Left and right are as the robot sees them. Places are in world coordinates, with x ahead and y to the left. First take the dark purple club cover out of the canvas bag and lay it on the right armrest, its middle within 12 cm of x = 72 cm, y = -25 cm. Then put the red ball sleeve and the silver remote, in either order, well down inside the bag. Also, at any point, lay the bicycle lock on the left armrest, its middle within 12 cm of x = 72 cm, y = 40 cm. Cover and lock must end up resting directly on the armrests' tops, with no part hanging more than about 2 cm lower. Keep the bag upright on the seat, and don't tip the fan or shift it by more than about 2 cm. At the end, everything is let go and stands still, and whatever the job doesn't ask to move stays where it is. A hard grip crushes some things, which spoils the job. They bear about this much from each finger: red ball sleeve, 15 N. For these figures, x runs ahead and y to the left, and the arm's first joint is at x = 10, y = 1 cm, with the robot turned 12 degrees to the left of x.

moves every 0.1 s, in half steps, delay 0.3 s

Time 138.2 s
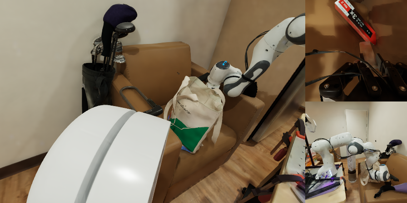C537 R613664477503594535584479549030e655523392

R464448473494538530490
R462448477496540530490
R462448481497542528490
R462448483498542526490
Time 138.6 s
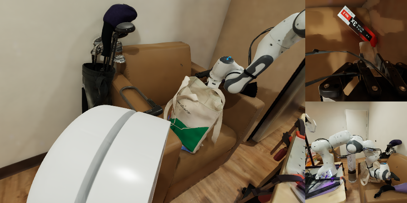C537 R609658476495595532592492538030e658518393

R458446486497544523490
R457446487498544521490
R455444491499544520490
R458444495500544518490
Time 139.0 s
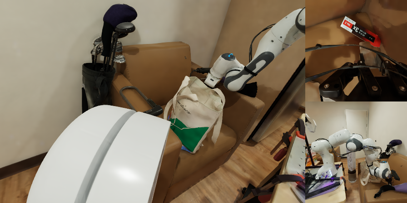C537 R605653477491594532598503519030e658515392

R470456492500532513490
R482468487500520509490
R493478483499512506490
R500484482500508504490
